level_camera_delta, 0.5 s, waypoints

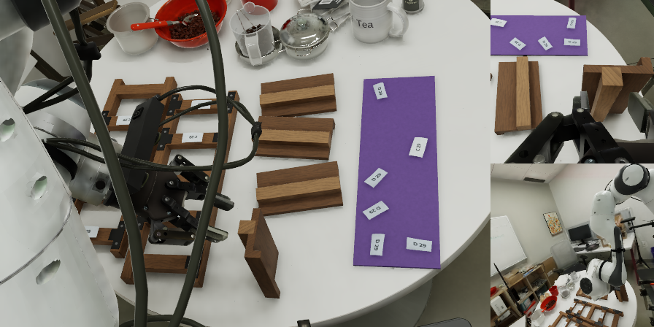R -204 706 434, 75 65 -12, -16 0 -99, 46. Camera 853, -19 79 59, 97 23 0

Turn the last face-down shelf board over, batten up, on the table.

R518521489500500500501
